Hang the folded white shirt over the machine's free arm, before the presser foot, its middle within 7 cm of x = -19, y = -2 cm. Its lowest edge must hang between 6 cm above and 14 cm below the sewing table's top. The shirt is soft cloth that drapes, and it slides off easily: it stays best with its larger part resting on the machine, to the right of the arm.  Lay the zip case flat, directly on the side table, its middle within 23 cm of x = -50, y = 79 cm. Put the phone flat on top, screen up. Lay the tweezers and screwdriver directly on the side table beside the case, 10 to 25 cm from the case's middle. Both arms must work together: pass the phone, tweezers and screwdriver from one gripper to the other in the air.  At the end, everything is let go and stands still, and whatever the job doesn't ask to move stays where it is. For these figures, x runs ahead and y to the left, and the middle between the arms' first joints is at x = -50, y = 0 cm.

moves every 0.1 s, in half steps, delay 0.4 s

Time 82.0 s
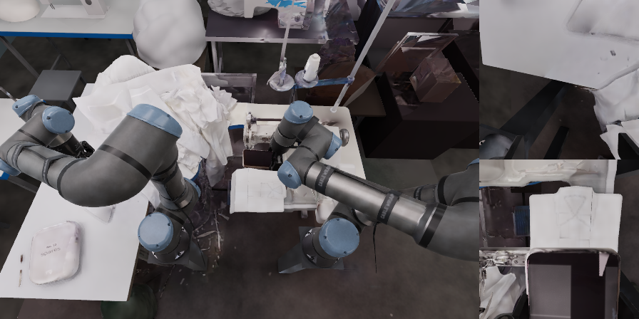C561 R529720365483599500496499400081 L370712350523594475493528596087

R376546513 L760468555527510494500
R407534510 L760470553525510494500
R441522507 L763476547520508496500
R465512505 L763480541518508496500
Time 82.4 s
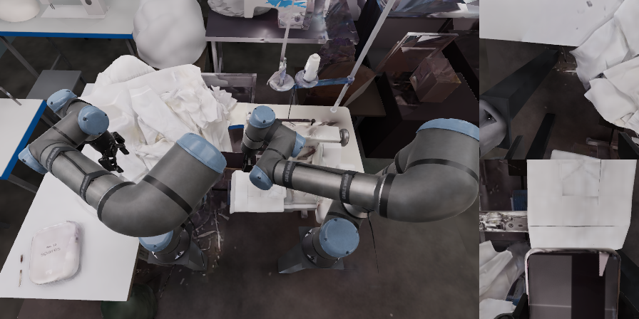C561 R502729368483599500497499400081 L405707359524596487498514599087

R482506502 L754492534514506497500
R490502501 L745500527512504497500
R494500501 L715530519508502499500
R496500502 L688556512
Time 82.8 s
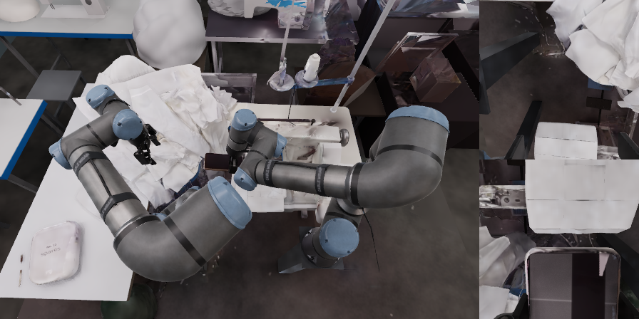C561 R494732369483599500496499400081 L436704366525597495502504600087

L644580507
L608596501
L572588498
L546574498
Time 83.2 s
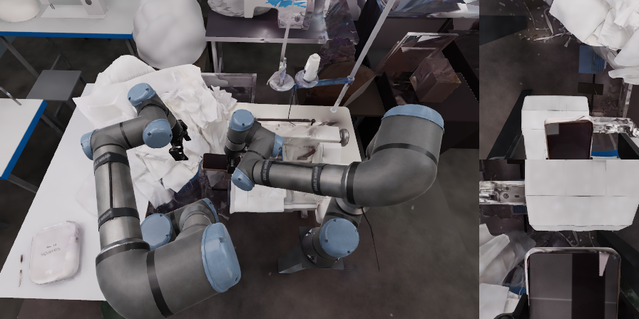C561 R493732369483599500496500400081 L463707369525597499503500600087

L526550496
L514530497
L508516499
L504508498
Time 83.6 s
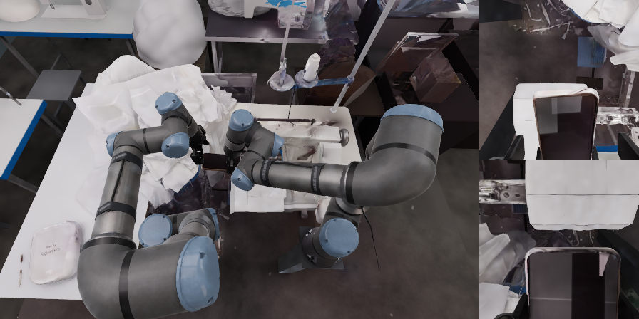C561 R492732369483599500496500400081 L473717370525597499503500600087

L502504498
hold
hold
hold
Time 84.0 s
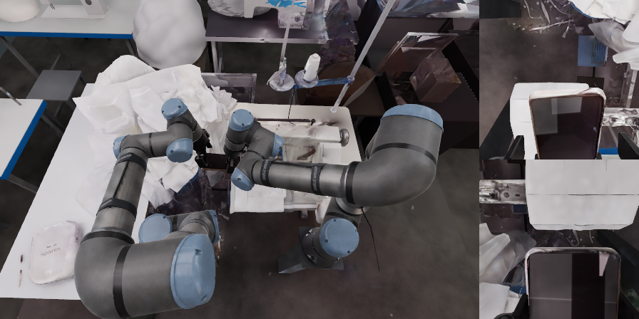C561 R492732369483599500496500400081 L474720369526597499503500600087

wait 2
L502512500
L502528498
L506538499
L508544499
L508542499
L510538499
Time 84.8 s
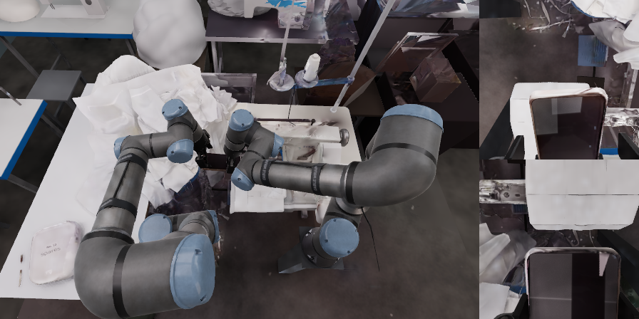C561 R493732369483599500496500400081 L474721369526597499503500600087

L508532501
L506526501
L504520500
L504514500
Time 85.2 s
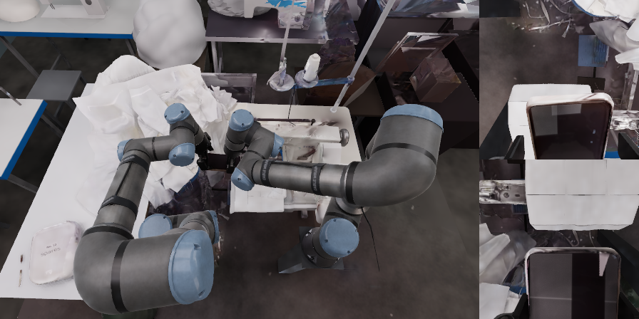C561 R493732369483599500496500400081 L475726369526597499503500600087

L502510500498500498460
L500506500498500498460
L500504500498500498460
hold
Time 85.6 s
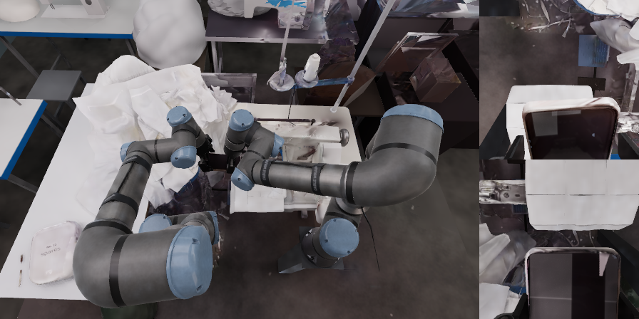C561 R493732369483599500496500400081 L476729369526597499503500600087

L500502500500500500460
L500502500500500500460
L500502500500500500460
hold
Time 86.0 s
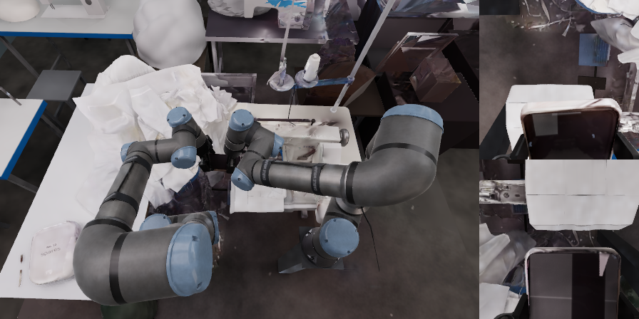C561 R493732369483599500496500400081 L476729369526596499503500600081

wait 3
R500500500500500500514
R500500500500500500507
R500500500500500500507
R500500500500500500507
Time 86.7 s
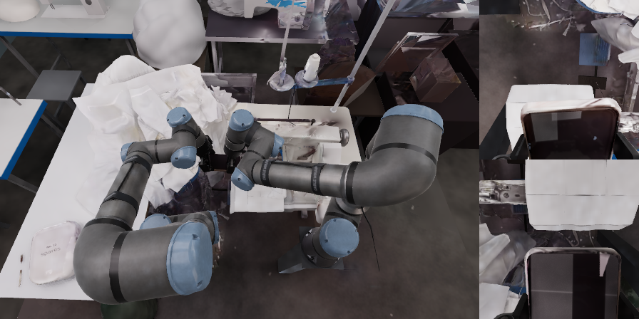C561 R493732369483599500496500400081 L476730369527596499503500600081

R502486500500500500507
R506472501
R518448498
R528426498
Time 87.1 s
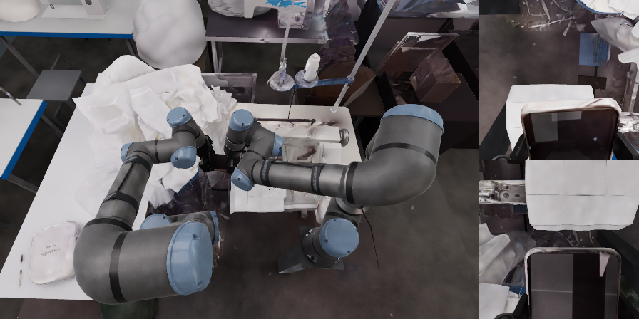C561 R493732369483599500496500400088 L476730369527596499503500600081

R563420493 L486498501
R591422488500500496500 L472498502
R626424483499500492500 L432498502
R654430479499500486500 L395498503
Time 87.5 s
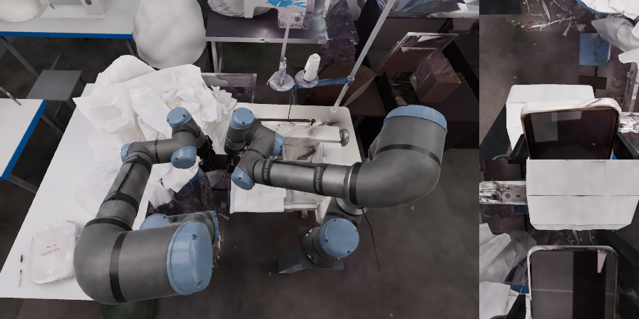C561 R494728369483599500496500400088 L476730369527596499503500600081

R673432477500500482500 L354500495
R683432476500500478500 L324502489
R685434474500500478500 L301504477
R685434474498500478500 L288504465500496500490
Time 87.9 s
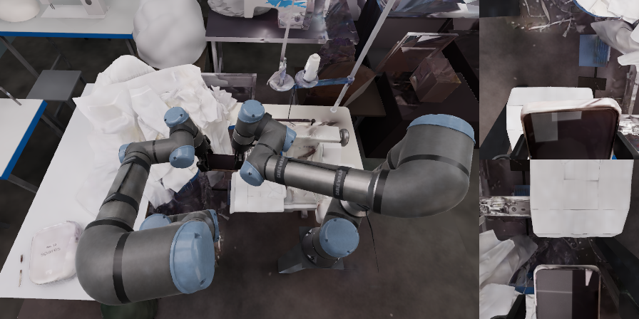C561 R508717367486599500496500400088 L469729369526596499503500600081

R669440475498500482500 L278506448500484500490
R651446477499500484500 L271506434500474498490
R616458482499500490500 L266506419500458496490
R587468488501500494500 L263508409501446494490
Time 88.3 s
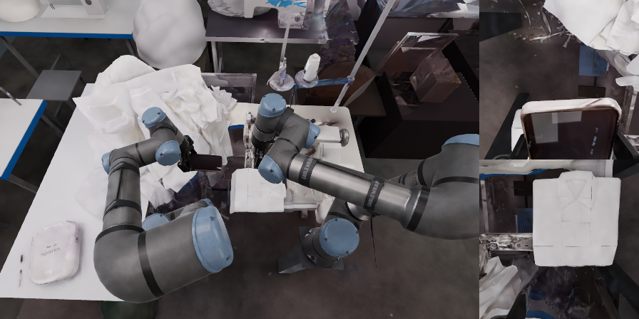C561 R527710365493600501496500400088 L450730368526596499503500600081

R557480491 L262510401501432494490
R535488495 L262512395503420492490
R518494498 L265518387503410492490
R510500499 L265522381505402492490
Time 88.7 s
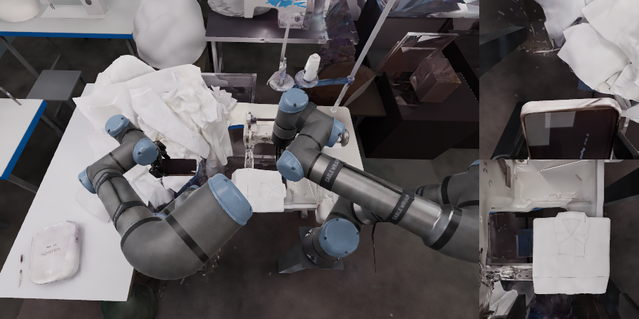C561 R544704362499600500496500400088 L421730361527596502491500600080

R506502499 L270528373505396492490
L273534368507390493490
L279542360507388495490
L282550354508386495490
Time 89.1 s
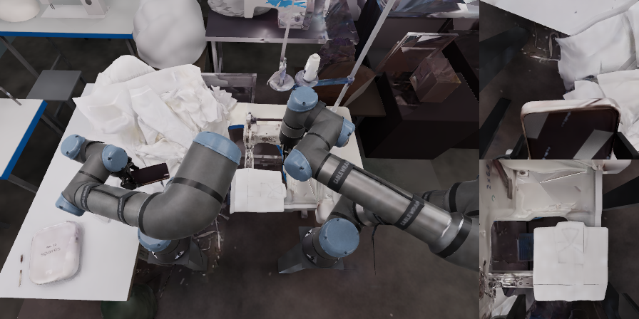C561 R548702362499600500496500400088 L389732347527595514453500588080

L289558347508388495490
L295564340508392497490
L302570334508398497490
L306574328508404499490
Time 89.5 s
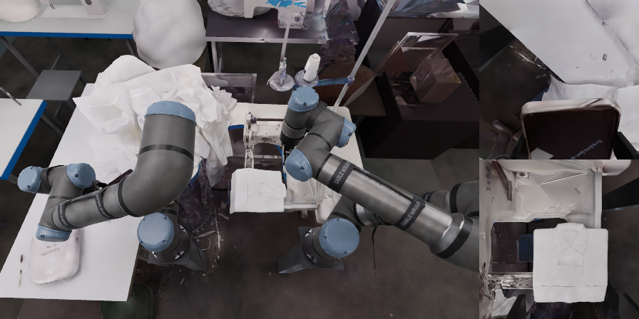C561 R548702362500600500496500400088 L362737331520594528419500558080

L310578327508416499490
L315580325506426501490
L320586330506442501490
L326590336504454500490
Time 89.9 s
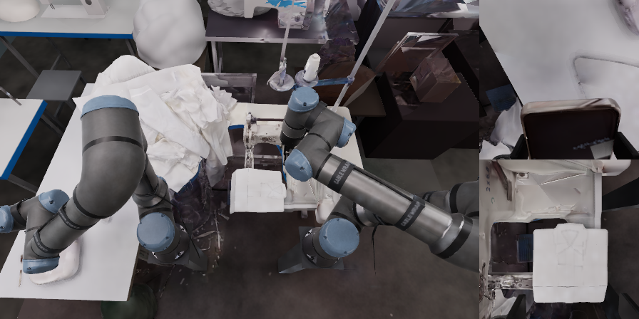C561 R548702362500600500496500400088 L338745312507593537402500518080

L344600360504470500490
L362608381502482500490
L389616414502490500490
L411620440
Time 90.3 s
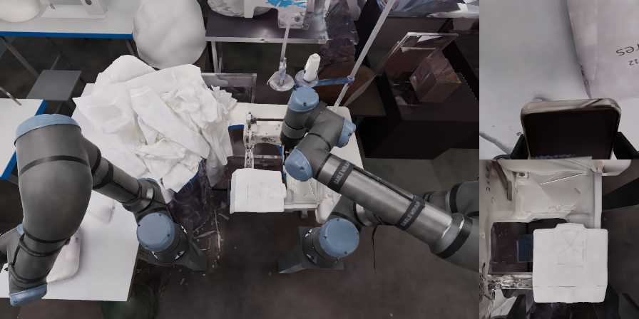C561 R548702362500600500496500400088 L318754294498592540400500494080

L433616462
L450612476
L467592485
L479574492
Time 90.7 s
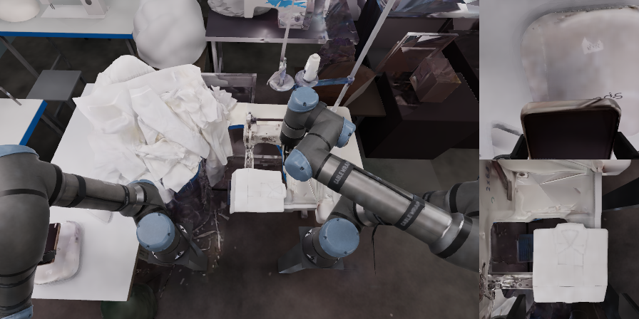C561 R548702362500600500496500400088 L301768280495591540401500486080

L488548497
L492530499
L496516500
L498508500
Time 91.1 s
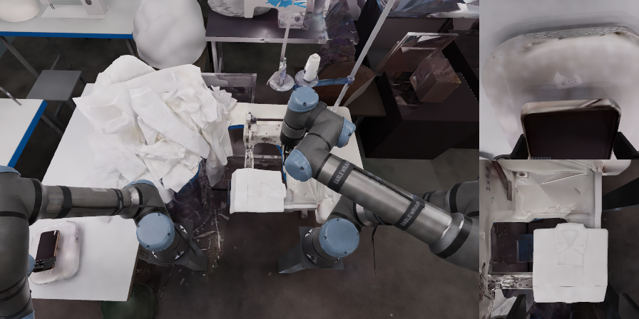C561 R548702362500600500496500400088 L297779278495591541401500486080

L498504500
hold
hold
hold
